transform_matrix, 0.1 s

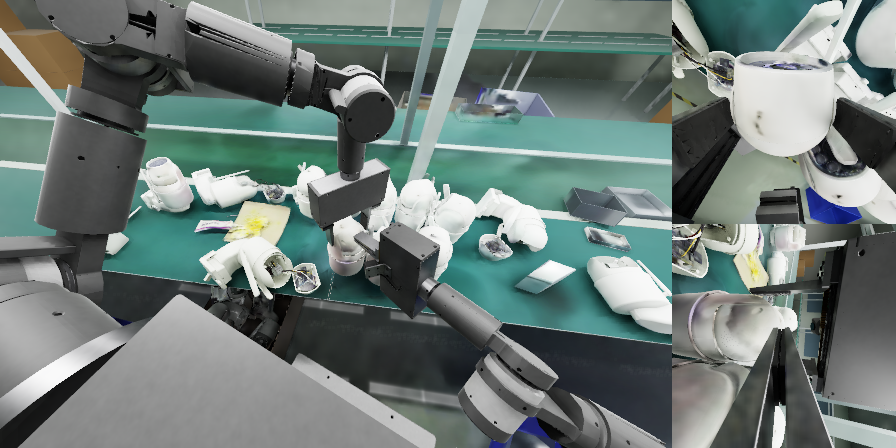R 436 122 209, 44 87 -21, 9 19 98, 0. L 467 169 175, 0 -1 -100, 85 -53 1, 86. Base. Head 27 48. Camera 144 34 586, 60 31 -74, 46 -89 0
right matrix: -0.892 0.093 0.442 0.436 0.452 0.193 0.871 0.122 -0.004 0.977 -0.214 0.209; gripper: 0.000
left matrix: 0.529 0.849 0.004 0.467 0.849 -0.529 -0.012 0.169 -0.008 0.010 -1.000 0.175; gripper: 0.086
base: 0.000 0.000 0.000
head: 0.472 0.835

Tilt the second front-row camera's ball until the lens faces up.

right matrix: -0.859 0.108 0.501 0.444 0.513 0.181 0.839 0.139 0.000 0.977 -0.211 0.213
left gripper: 0.045
head: 0.471 0.835
